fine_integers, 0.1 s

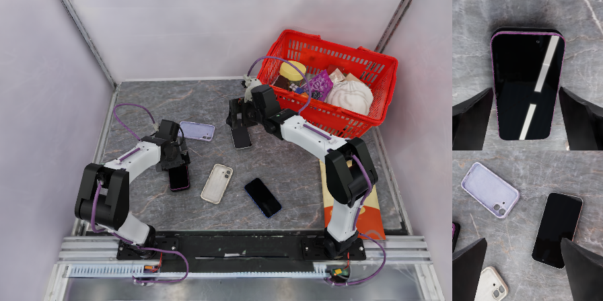R 431 -2 160, 64 53 -56, 44 -85 -29, 82. L 299 235 42, 38 4 -92, 24 -97 5, 71. Camera -155 11 968, 49 3 -87, 1 -100 -3
43132,-217,15953,-23871,-3939,-11161,8213,29921,23536,4226,30528,3888,6093,7105

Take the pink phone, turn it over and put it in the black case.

43130,-217,15951,-23852,-3941,-11179,8260,29918,23536,4224,30529,3888,6091,8257
